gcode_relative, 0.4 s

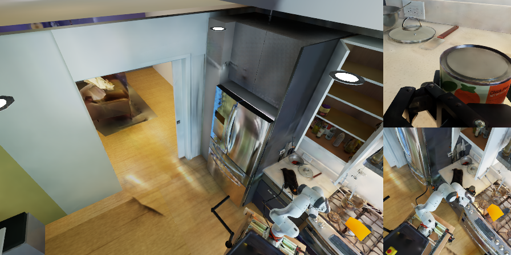R 705 -192 79, 97 7 -22, 7 -100 0, 76. Camera -1034 161 2027, 58 49 -65, 65 -76 0

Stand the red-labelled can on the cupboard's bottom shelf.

G91 G1 X7.1 Y46.2 Z52.1 A0.0 B0.0 C2.7 S36.7
